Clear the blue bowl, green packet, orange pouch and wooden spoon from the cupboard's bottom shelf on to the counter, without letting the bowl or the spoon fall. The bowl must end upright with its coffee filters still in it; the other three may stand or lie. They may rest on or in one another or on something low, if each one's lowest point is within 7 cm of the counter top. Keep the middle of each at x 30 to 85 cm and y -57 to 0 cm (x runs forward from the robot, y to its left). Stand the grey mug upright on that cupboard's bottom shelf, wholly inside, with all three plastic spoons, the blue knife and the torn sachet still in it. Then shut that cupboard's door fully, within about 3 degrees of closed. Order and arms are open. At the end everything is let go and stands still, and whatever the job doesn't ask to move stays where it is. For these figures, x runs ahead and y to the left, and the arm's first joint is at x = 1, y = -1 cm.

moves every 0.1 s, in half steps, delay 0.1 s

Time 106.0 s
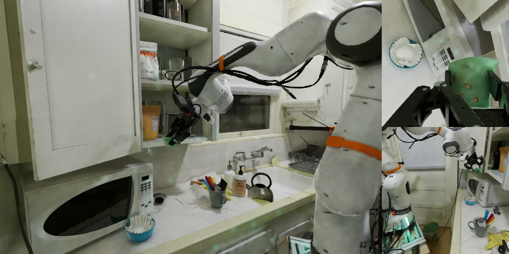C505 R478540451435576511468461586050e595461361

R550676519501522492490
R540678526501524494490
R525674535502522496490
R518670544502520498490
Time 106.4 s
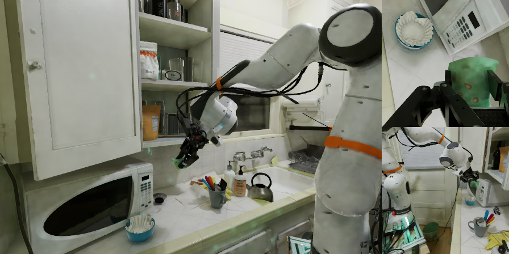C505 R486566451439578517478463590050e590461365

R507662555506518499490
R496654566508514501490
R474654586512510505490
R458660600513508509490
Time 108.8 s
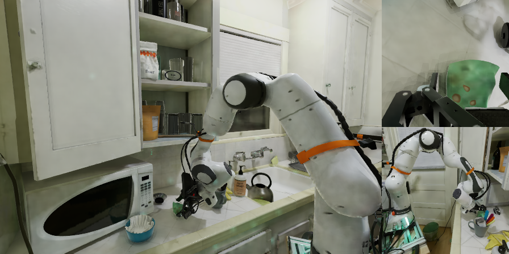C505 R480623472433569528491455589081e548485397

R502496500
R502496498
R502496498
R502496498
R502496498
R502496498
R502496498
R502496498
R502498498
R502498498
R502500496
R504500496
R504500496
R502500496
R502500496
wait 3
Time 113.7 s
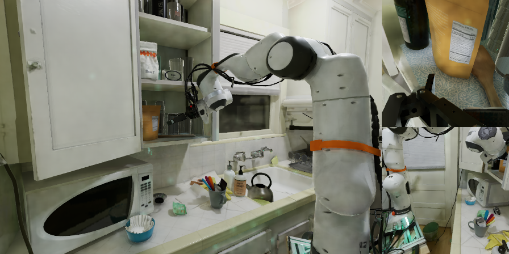C505 R467517494409541509509497600089e577465384

R483510506492496497500
R485512507492496497500
R491512509494496497500
R497508508
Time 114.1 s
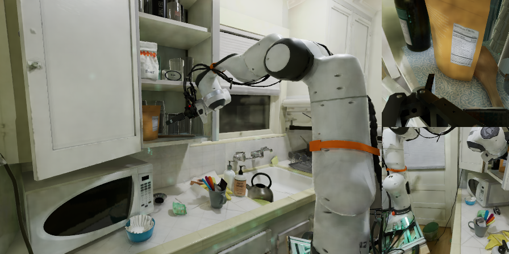C505 R465518494409542506507501600089e576466385

R501502506
hold
R502494496
R502496496
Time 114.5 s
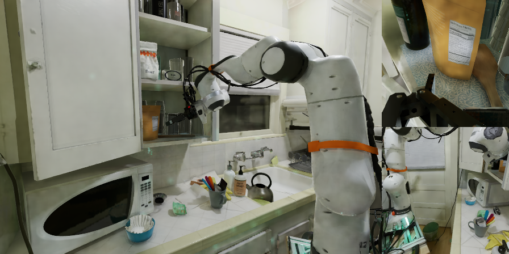C505 R465519496409542506507501600089e574467386

R503498494
R503498494
R503498494
R503498494
R503498494
R503498494
R486500495
R472502495
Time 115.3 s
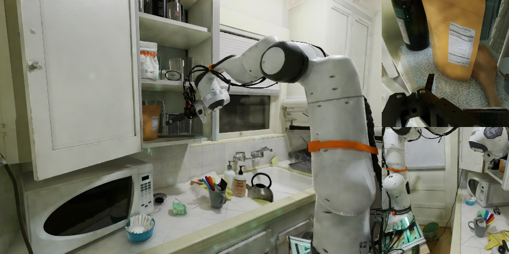C505 R465518496409542506507501600089e574467386

R448504497
R429506503
R420506512
R417510522502506498500
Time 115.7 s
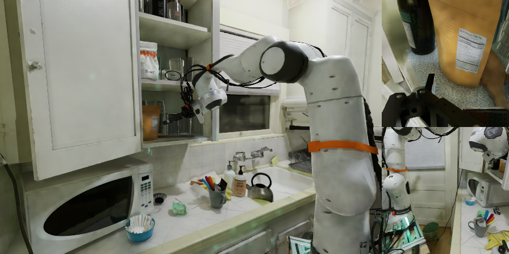C505 R459518492409542503504502600089e572468387

R419512530502508498500
R419510530502508500500
R429510531502508500500
R437508530502506500500
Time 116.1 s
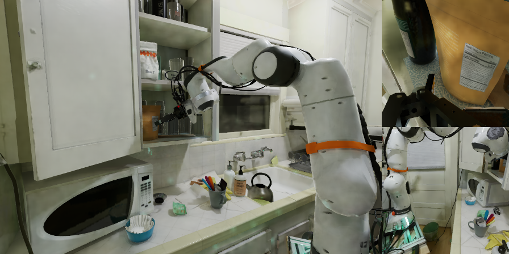C505 R449519493410543503504502600089e567470389

R453506530502506502500
R467504527502506502500
R477504526502508502500
R482502522502508502500
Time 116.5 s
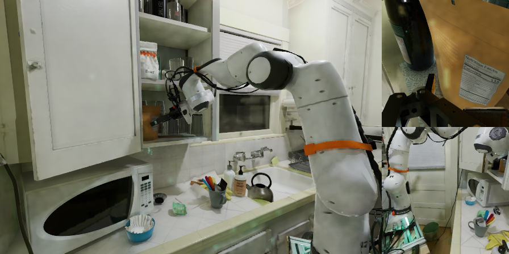C505 R446519494410543503504502600089e565472391

R484502521502508502500
R484502521502506502500
R485502509502506502478
R488502495502504502478
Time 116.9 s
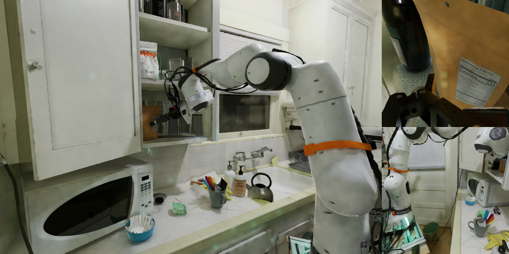C505 R445519495410543505506501600086e564472391

R504502482502502502460
R517500473500500502469
R531500467500500500460
R544500460502500500468
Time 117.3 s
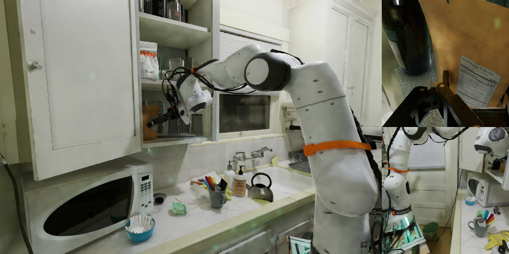C505 R444520495410542506507502600044e564472390

R549498452502500500460
R551498447502498500467
R543500454504498500477
R534502461504498500487
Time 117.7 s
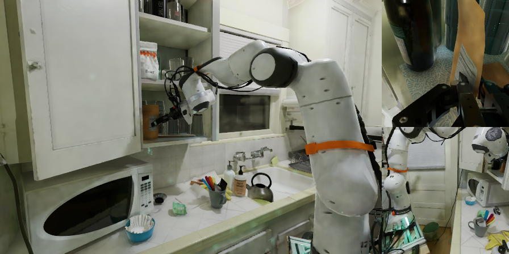C505 R448519492410542506508503600013e567470388

R525492468504498500488
R519482474504498500488
R516472475
R516466477
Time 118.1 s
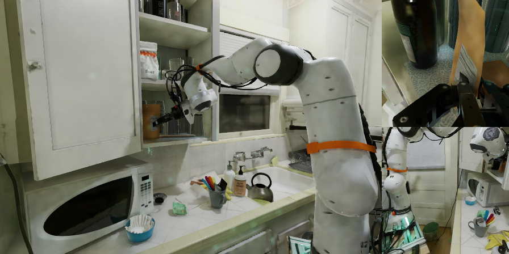C505 R449518490409542507508502600013e569469387

R516472479
R516482481
R516490481
R514496483
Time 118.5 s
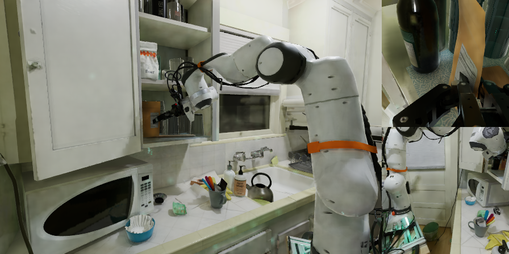C505 R449515490409541507508501600013e570468386

R514498483
R514498483
R511498485
R509500489
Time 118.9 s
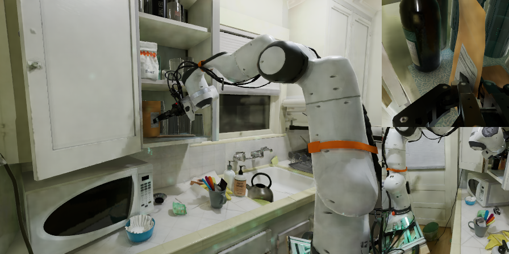C505 R451514488410542506508501600013e571467385

R505502494
hold
hold
R498502504
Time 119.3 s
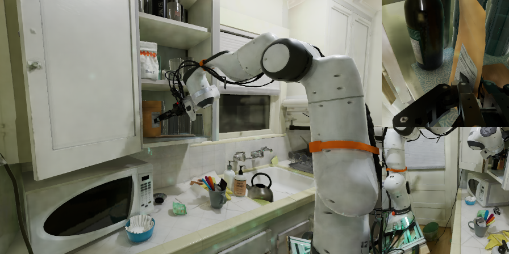C505 R451514487410542506508501600013e572467384

R498500504
R498500504
R498500504
R498500504
R498500504
R498500504
R498500504
R509500493
R520500484
R551502451
R582502420
R616500385502494500490
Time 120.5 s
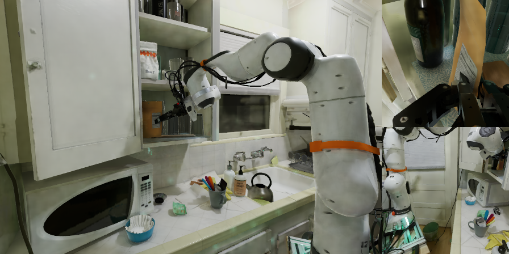C505 R455515485410543507509502600012e577465381

R638498359502490498490
R652498342502482496490
R659502335503474494490
R641522347501470494490
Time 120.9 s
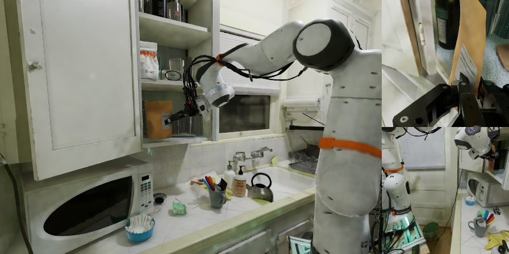C505 R472515469411546503504500600012e592462369

R624542359499470494490
R585586394498476496490
R552624423498482498490
R517658449498488500490
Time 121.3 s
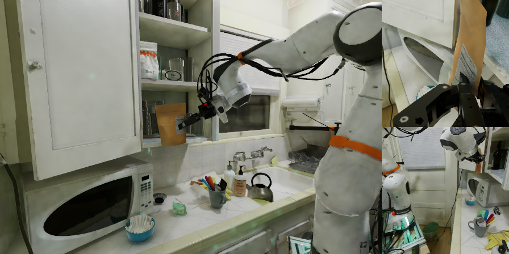C505 R486524453413550494493500600012e603461361

R495676471498492504490
R479684490
R471690505502500504490
R468692515502504504490
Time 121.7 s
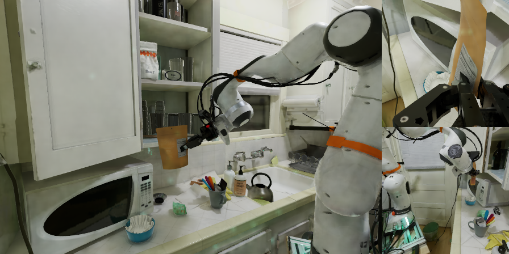C505 R485550449413549490490502599012e597461367

R470690521501504506490
R473690528503504508490
R473686532503504510490
R472676539503504512490
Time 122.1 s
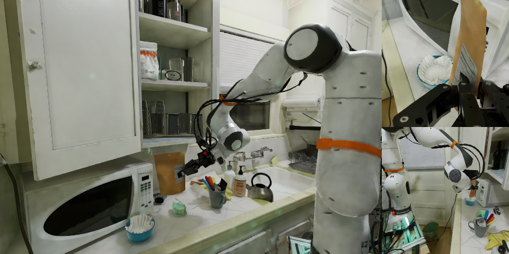C505 R483579449413548493493503600012e580465379

R471670547503504514490
R475642546503504514490
R482618542505502513490
R485582535505502511490
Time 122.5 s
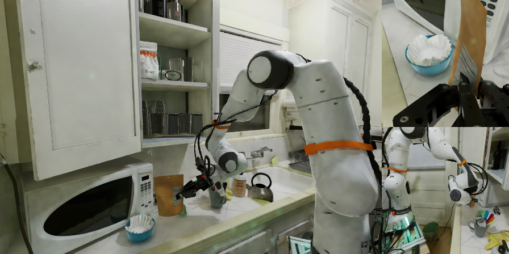C505 R481604452411546493494503600012e562474393

R485556529505502509490
R486524523505502509490
R488504519505502509490
R492498515503502508490
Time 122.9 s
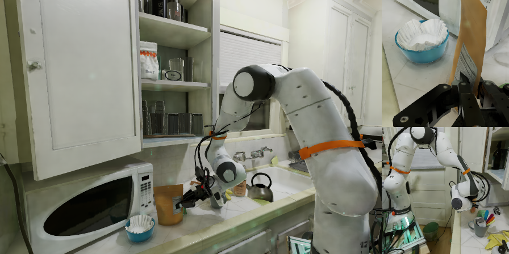C505 R480610453411545494494503600012e557478397

R495498514503502508490
R495498514503502508539
R495498514503502508539
R495498512503502506538
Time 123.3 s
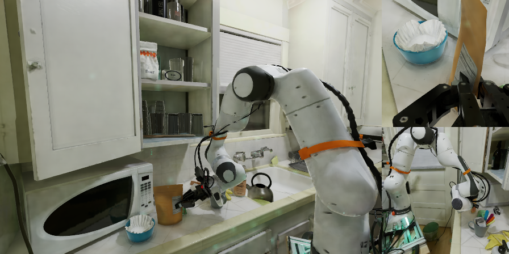C505 R479609454410543495495502600028e557479398

R497498508502500504528
R498500502500500502518
R498500500500500500508
hold
